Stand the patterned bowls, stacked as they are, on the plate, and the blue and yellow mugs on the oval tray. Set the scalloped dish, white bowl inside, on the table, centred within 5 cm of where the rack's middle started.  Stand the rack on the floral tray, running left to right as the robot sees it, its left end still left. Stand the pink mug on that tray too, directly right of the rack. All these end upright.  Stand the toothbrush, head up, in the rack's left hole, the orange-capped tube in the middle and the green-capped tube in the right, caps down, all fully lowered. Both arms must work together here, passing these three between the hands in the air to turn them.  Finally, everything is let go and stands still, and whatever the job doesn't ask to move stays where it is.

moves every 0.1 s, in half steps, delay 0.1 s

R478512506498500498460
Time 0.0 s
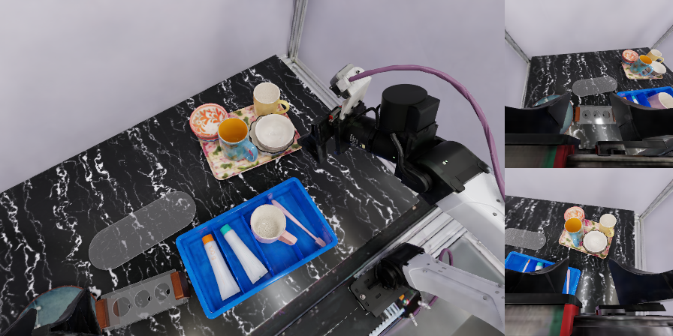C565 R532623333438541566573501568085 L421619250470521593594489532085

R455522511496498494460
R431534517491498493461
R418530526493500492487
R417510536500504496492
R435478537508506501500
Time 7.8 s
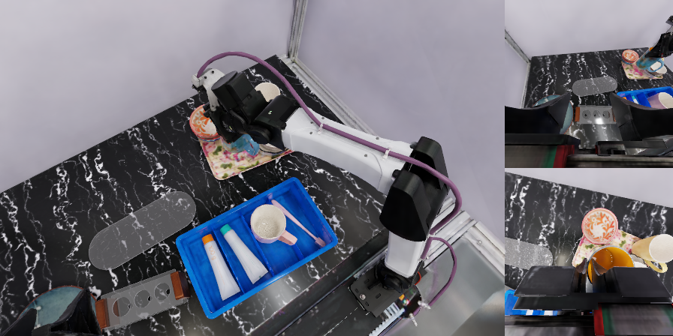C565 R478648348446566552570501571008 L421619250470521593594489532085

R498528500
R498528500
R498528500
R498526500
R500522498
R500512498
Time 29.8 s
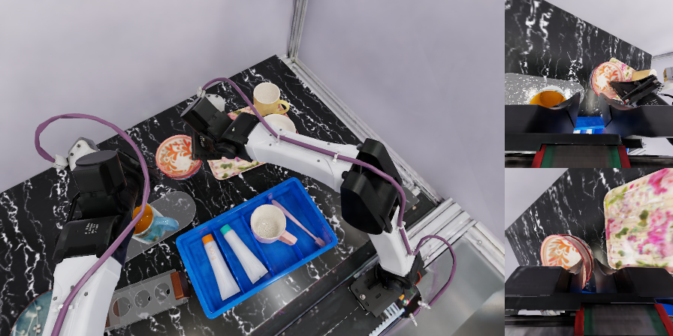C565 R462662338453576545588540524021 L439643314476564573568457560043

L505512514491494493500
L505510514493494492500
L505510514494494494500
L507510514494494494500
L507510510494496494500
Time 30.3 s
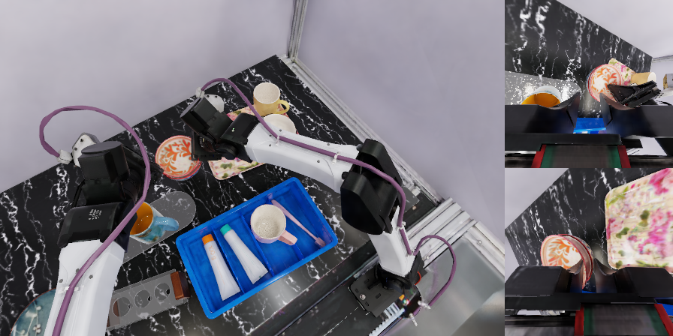C565 R462662338453575545588540525021 L440644317477567571565456563043

L504508504496496496500
L500506498496496496500
hold
hold
hold
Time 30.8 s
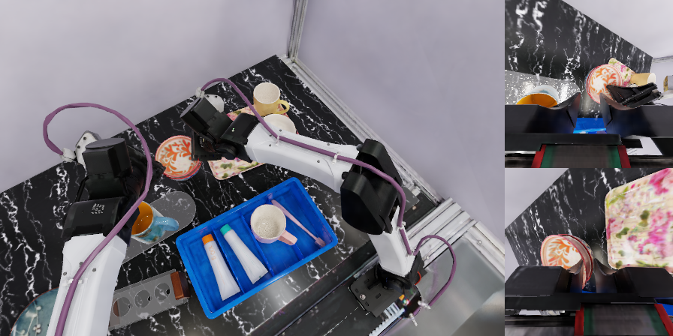C565 R462662338453575545588540525021 L441645318478568570563456564043

hold
hold
hold
hold
hold
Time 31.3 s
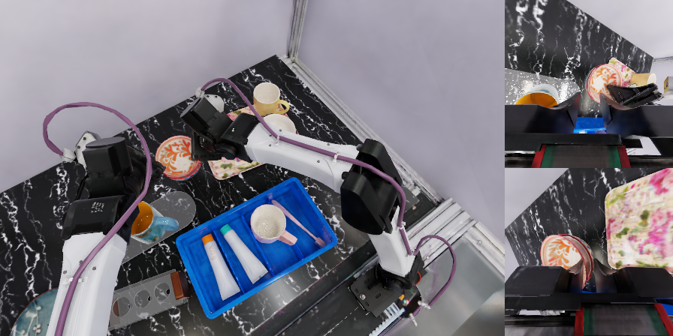C565 R462662338453575545588540525021 L441645318478569569562456565043

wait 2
L503520512
L506542524498500502500
L506560532
L509560535
L506540532506498502500
L504522530510498501500
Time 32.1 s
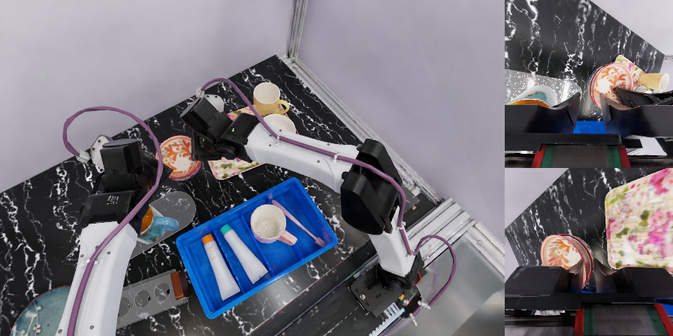C565 R462662338453575545588540525021 L442655321478573565563459567043

L502514528510498503500
L502520524506498502500
L503528518
L503526516
L501510514506498502500
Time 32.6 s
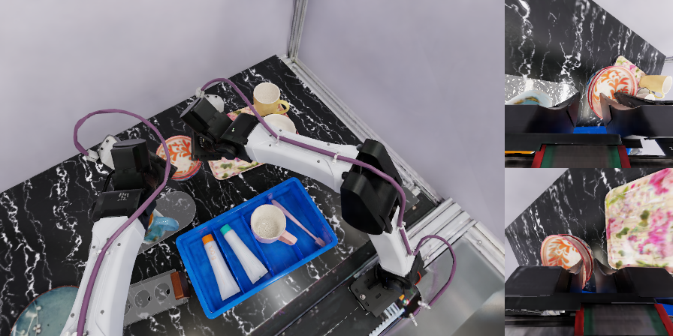C565 R462662338453575545588540525021 L443660324478572566562459566043

L501504516508498503500
L501506516508498503500
L501514516506498502500
L501516510
L498516506
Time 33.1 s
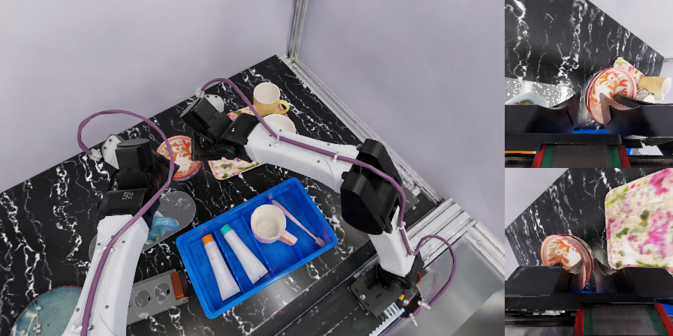C565 R462662338453575545588540525021 L444661326477570567562457566043

L498508504
L498504504
L498506504
L498506502
L500508500500500502460
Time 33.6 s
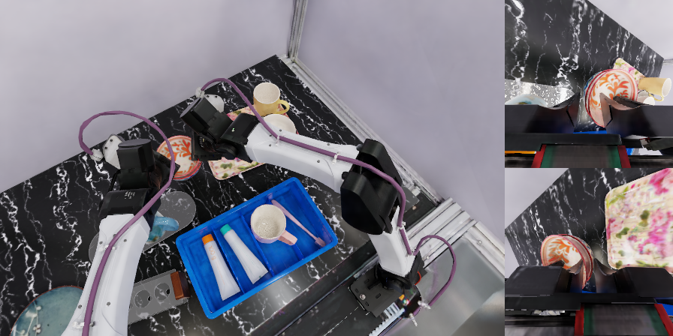C565 R462662338453575545588540525021 L444662327477570568562457566043

L500506498498500502460
L502502500500500500472
L504500500500502500482
L502502500500502500481
L502502500500502500481
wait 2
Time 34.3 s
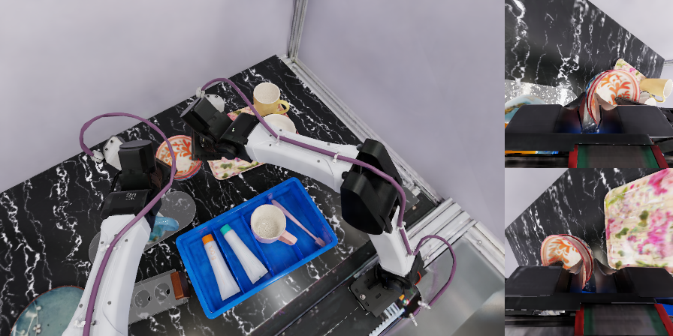C565 R462662338453575546588540525021 L443662327476569568562457566020

hold
hold
R498500500500500500522
R498500500500500500522
R498500500500500500521
R506506498 L502486504
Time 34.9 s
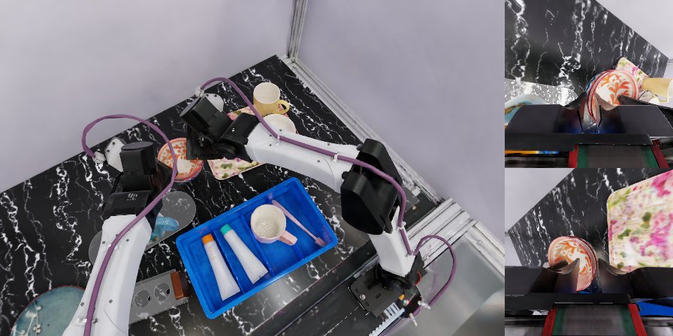C565 R461661338451574546587542526040 L443665325476571566562459567020

R510510497497502492500 L501468512508500499490
R510510497498500494500 L501466512510500499490
R510510497498500494500 L501466512510500499490
R520486497498500494500 L501466512510500499490
R530464498498500494500 L499466512510500499490
R540436501 L499468512510500499490
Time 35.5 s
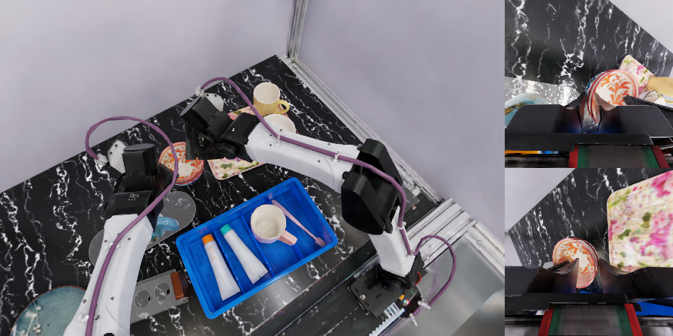C565 R462661338451575545587541525042 L443667325476572565562460567020

R547414507 L499468512508500499490
R547418507 L499468512508500499490
R561452532503496492492 L501470510508500499490
R572490549507492483492 L500482504
R579516562508488479494 L500492500
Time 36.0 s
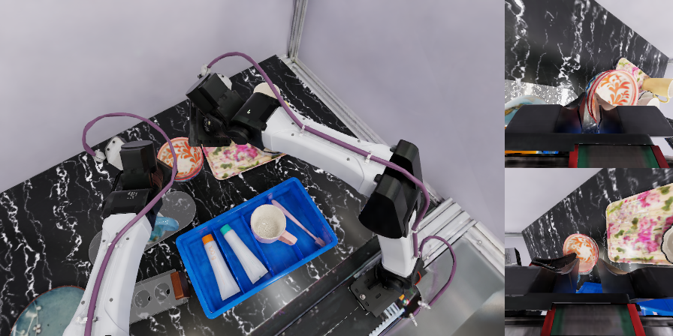C565 R467644340449572547586543526037 L443664326476570567562458566020

R581528568510486477500 L495482488502496500490
R579528566510484479500 L488472477502492500490
R577530562512482479500 L483464465502490500490
R557532542509484483500 L485474465500490500490
R555532544509484483500 L476476452496486500490
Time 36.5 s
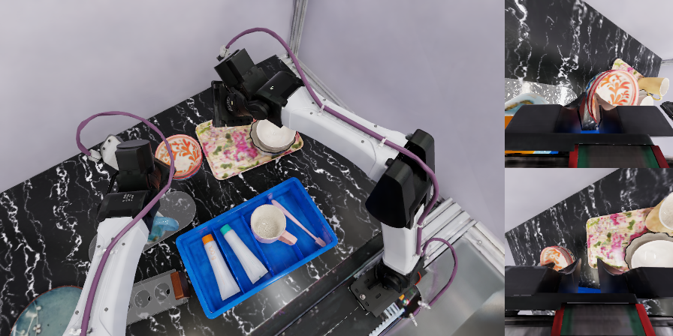C565 R481645353454573550588534532034 L444658325476568569562456565020

R554530552511482485500 L465480438492480499490
R561530564513482485500 L454480421488474499490
R550530552511484487500 L455490429488476501490
R554534556511486485500 L446482428490474501490
R552538556511484483500 L444484426490472501490
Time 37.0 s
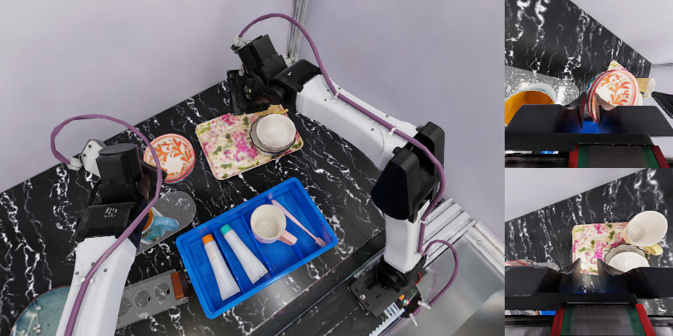C565 R491645364455572553588526540034 L441647318472566570557453567020

R557542562511482483500 L442486416486470501490
R546544551509484485500 L448498428486474501490
R551546560509486485500 L448494426486474501490
R551552564509484483500 L448496422486472501490
R556556572509482483500 L443496412484470499490
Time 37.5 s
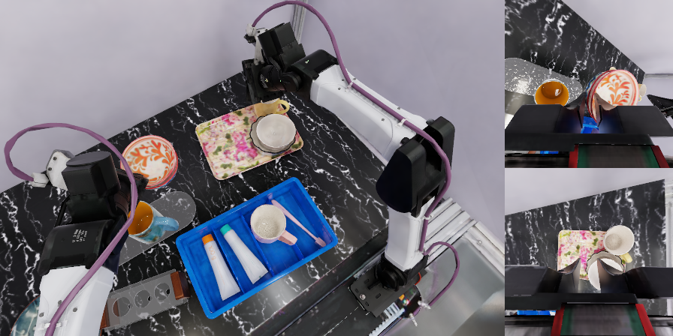C565 R501645373457570556587517546034 L435636308465565568550452572020

R543556563507484485500 L448506424484474499490
R545552567507486485500 L444510418484472499490
R543546567509484487500 L443520414484470501490
R548542575511484487500 L440526400482470499490
R536544557507484487500 L448530416482474499490
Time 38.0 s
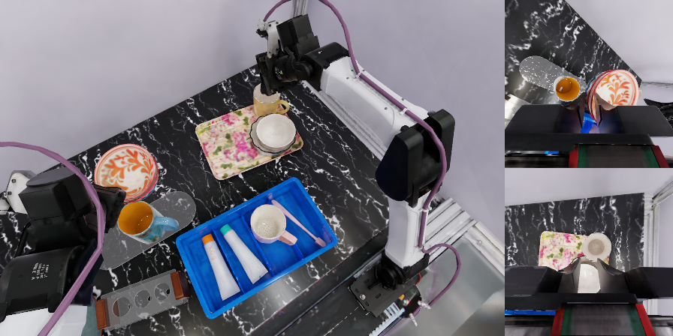C565 R511648383458570558585508552034 L429629296459565563541451577020

R534546552505488490500 L444532416484472501490
R525544544505488490500 L442538416486472501490
R525544542505488492500 L439548404484470499490
R517542537503490492500 L444546420484474499490
R510542527500492494500 L444538420486474501490
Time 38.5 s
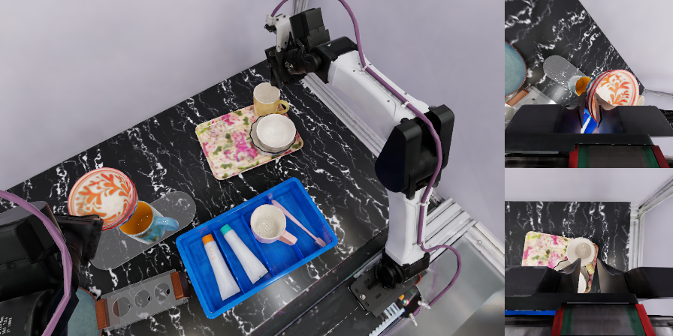C565 R517649391459569560583501556034 L422627282452567557531452582020

R506540524500494496500 L446540420486474501490
R503542516498494496500 L443546408484472499490
R503544514496496496500 L448544422486474499490
R503544514496496496500 L446546420486474499490
R503544514496496498500 L448550418484474499490
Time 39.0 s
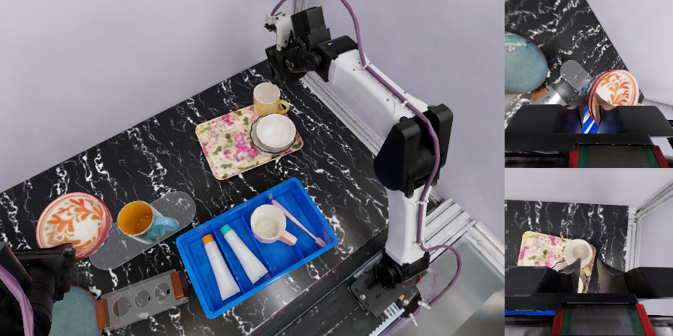C565 R518649392458568560581499558034 L414626269446566552522451585020

R503540512 L443556408484472497490
R505526508 L450552426484476497490
R502508502 L454564425484478497490
R498498500 L456576427484478497490
R498498496 L454592419484476495490
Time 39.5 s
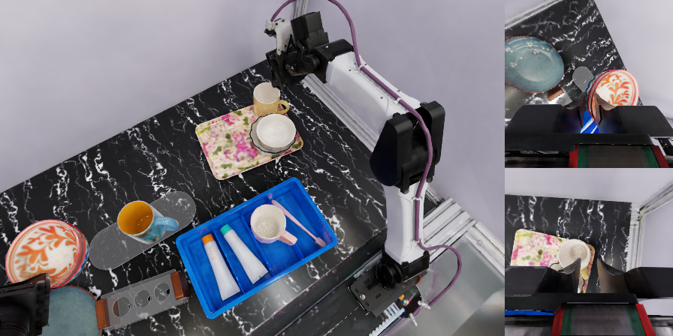C565 R519654394458570558580499559034 L407627255440566545511451587020

R500500496 L457578437486480497490
R500502496 L458576449490480499490
R500502494 L458578455492482501490
R502502494 L456592445492478501490
R502502496 L460584453490482499490
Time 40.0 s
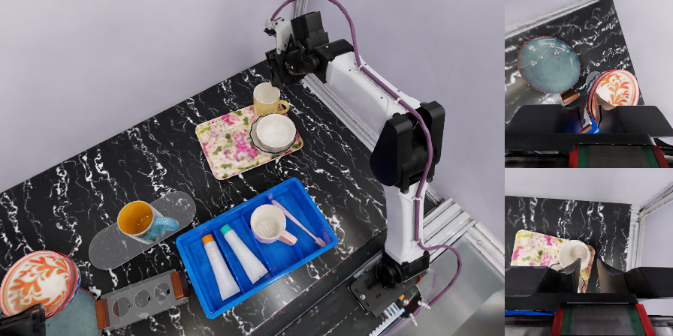C565 R518654394457569558580499560034 L401638243436568536500454589020

R502500496 L460582453490482499490
R502496498 L458580453492482501490
R502496498 L456590443494478500490
R502496498 L464580449492482499490
L466580450492484499490
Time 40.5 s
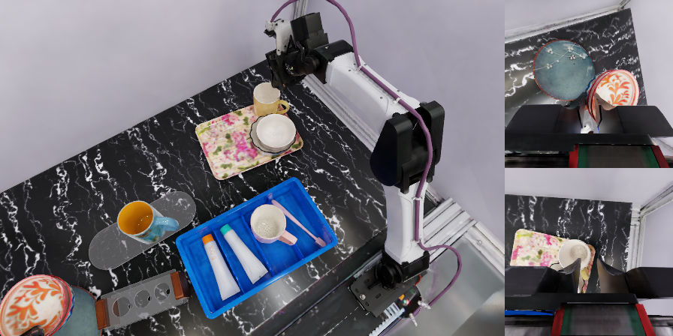C565 R518654394458570558580499560034 L396649233432568527489455588020

R502496498 L462578453494484500490
R502496500 L460588443494480500490
R502496500 L468582448492484499490
R500494500 L475578458492486497490
R500494500 L477572468494490498490
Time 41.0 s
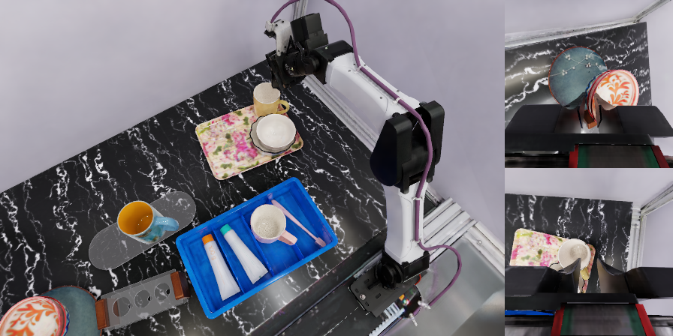C565 R519655394458570558580499560034 L390659224429568519480455587020

R500494500 L480574469494490496490
R500494500 L484580469492490495490
R500494500 L488576473489492493490
R500494500 L492572479489496493490
R500494500 L495566480489496493490
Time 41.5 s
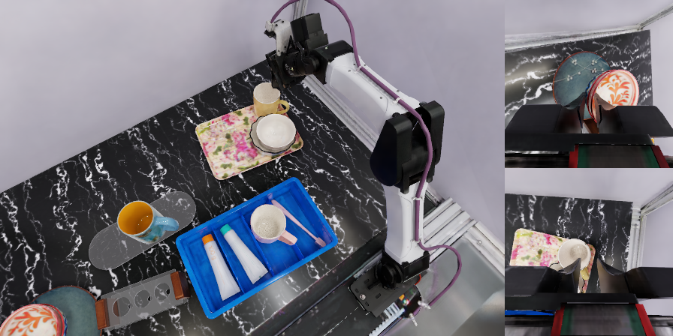C565 R519655394458570558580499560034 L387665221427566517477453585020

R500494500 L497564482491498493490
R500494500 L501566484489498493490
R502494500 L503568482489496491490
R502494500 L503570482489496491490
R500494500 L503564482489496491490
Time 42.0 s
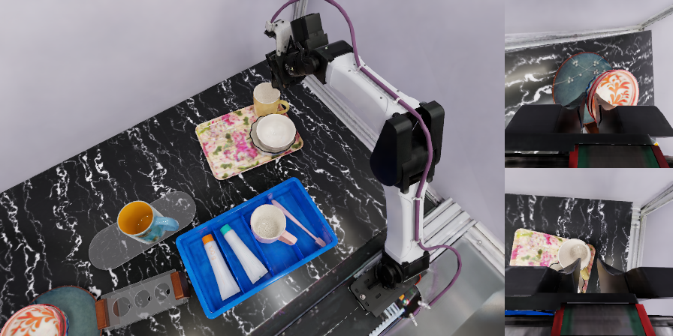C565 R519655394458570558580499560034 L386668221427566518478452585020

L505556482489496491490
L505550482489496491490
L504548480489496491490
L504550480489496491490
L504550480489496491490
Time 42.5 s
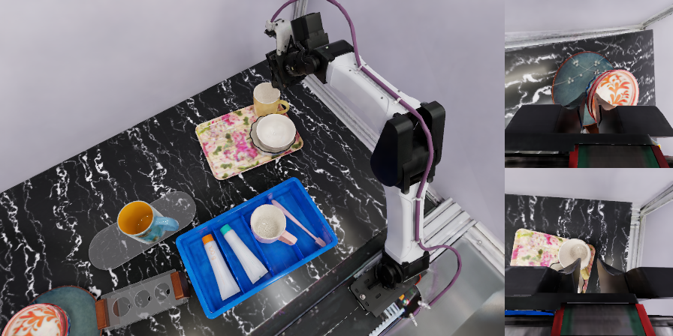C565 R519654394458570558580499560034 L386670222427566518478452585020

L506546479489496491490
L507532483491498493490
L501512490
L498500496
hold
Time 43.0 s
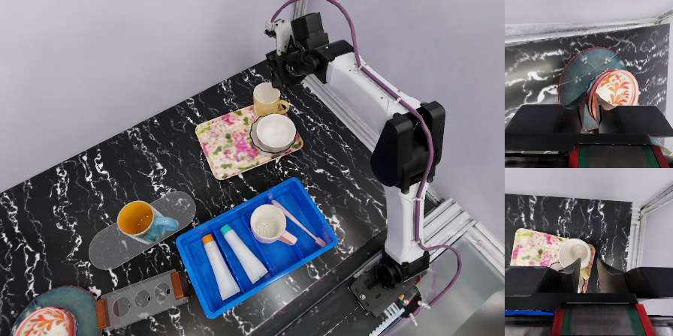C565 R519654394458570558580499560034 L387676219430570514475457587020

hold
hold
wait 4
L500504500
L500508500
L500510500
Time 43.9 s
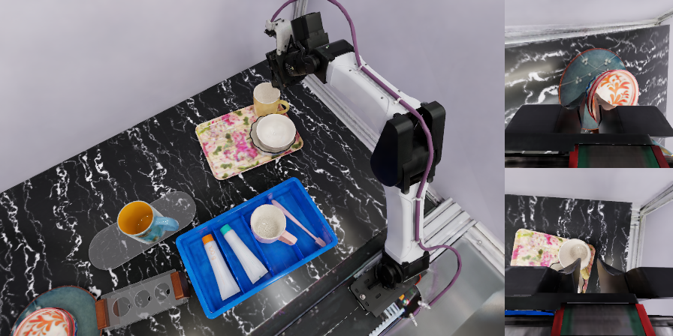C565 R519654394458570558580499560034 L387676219429569514475457587020

L502508500
L504508498498500500524
L504508496498500498524
L506510496498500498522
L515520491493500492500
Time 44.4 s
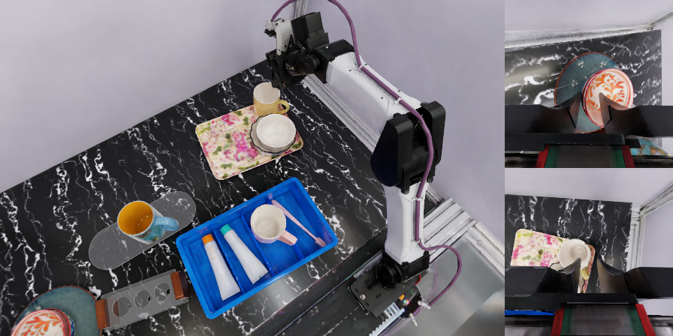C565 R519654394457570558580499560034 L385674220427566515476454585041

L519524489493500490500
L519524489493500490500
L519524489493502490500
R498518506 L525496480493502490500
R497534510 L530468474495502492500
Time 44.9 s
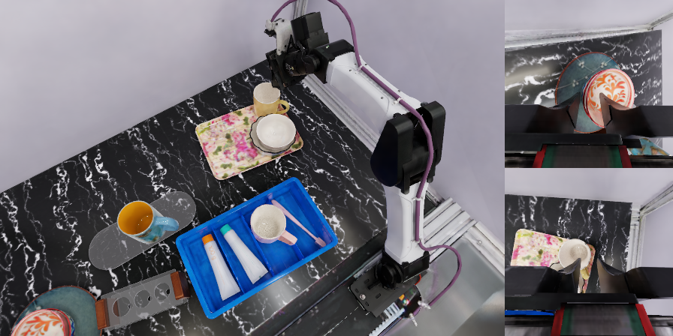C565 R519654394457570558580499560034 L386675220427567514475455586042

R495546512500502500500 L532436468
R493558517 L528410468
R493572515 L524410472
R493588513494502498500 L527434492492520495494
R493602511492502497500 L535462509483538491494
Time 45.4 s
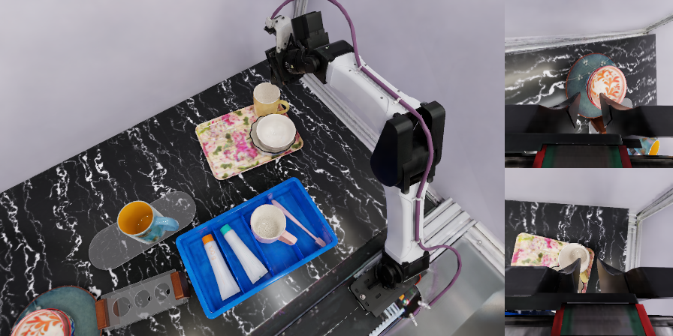C565 R518653396456566561580498560034 L390664214427567513475455586042

R495606508490502497500 L538484525477550490500
R496600504490502497500 L537488537475558492500
R498582502490502497500 L534484548477560494500
R498568500492502497500 L530484552478564496500
R500562500492502497500 L530484552480562496500
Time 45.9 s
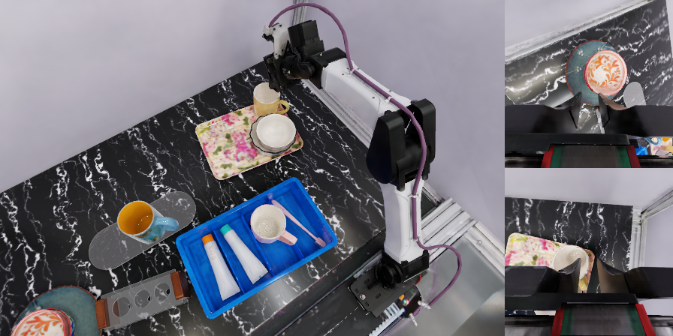C565 R517659398457567560580499560034 L396662217435573521495468595037

R500562500492502497500 L530482550480562496500
R500562498492502497500 L530482552480562496500
R500562498492502497500 L530480552482564495500
R500558496492502497466 L530482550482564495500
R502544496492502497466 L532484548482564495500
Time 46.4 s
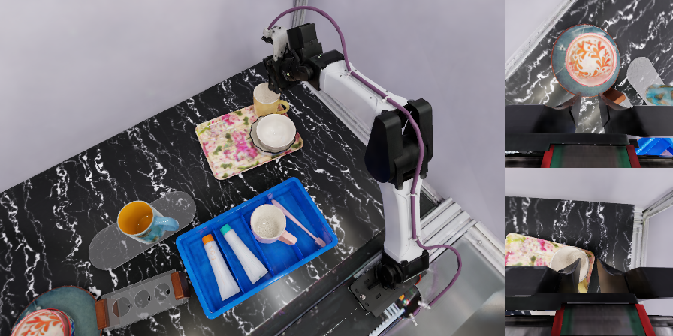C565 R517663398457568560581499559028 L400661225446579530526481595037

R500518496496500498479 L532484548482564495500
R500510498498500498494 L534484550482564495500
R500510498498500498494 L534482548482562495500
R500510498498500498494 L536482547482562495500
R502496500 L536482545481562493500
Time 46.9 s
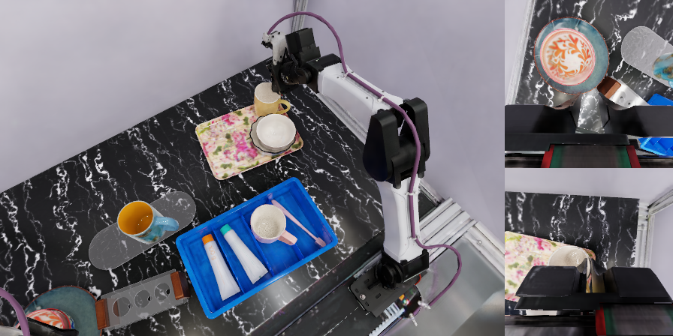C565 R517666398457569559581500559007 L405660232460585535556492583037

R502480502 L535484543481562493500
R502464504 L533486542483558493500
R502450504 L533488536485552493500
R504440506 L530488530489546493500
R504438506 L524486522494534494500
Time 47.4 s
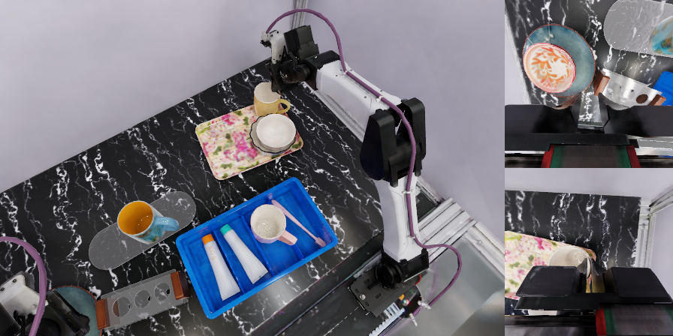C565 R517666398458571557581500559007 L409660239473590534578500562037

R504430506506500504494 L522486522494534494500
R503424508508498505494 L522486524494532494500
R501418508508498505494 L522486528493534492500
R499414510511498507494 L524486526495532492500
R497416510511496507494 L522488520497524492500
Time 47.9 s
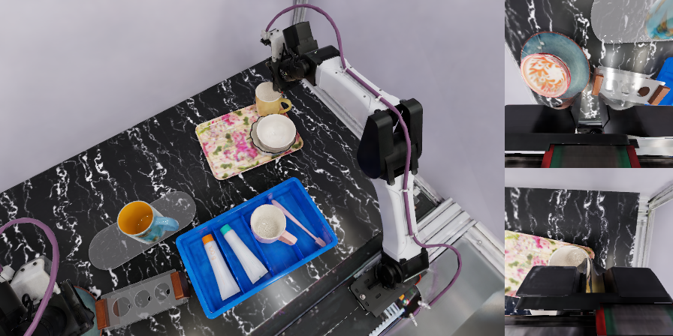C565 R518665398462574555582500558007 L411659242479593532587503548037

R497420510513496507494 L521486518497524492500
R497424510513496509494 L522486522497526492500
R497426508513496509494 L520486523497524492500
R497428510513496509494 L517488519500518494500
R495428508513496509494 L515488513502514494500
